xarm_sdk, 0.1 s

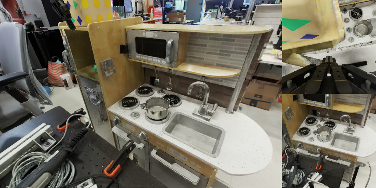R 492 319 525, 31 -5 -95, -15 -99 1, 1. Camera 196 -323 578, 62 57 -54, 65 -76 -5
arm.set_servo_cartesian([492.3, 319.4, 525.0, 179.6, -18.3, -8.4])
arm.set_gripper_position(11)

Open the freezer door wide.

arm.set_servo_cartesian([495.1, 318.2, 516.0, 179.7, -18.0, -8.0])
arm.set_gripper_position(3)
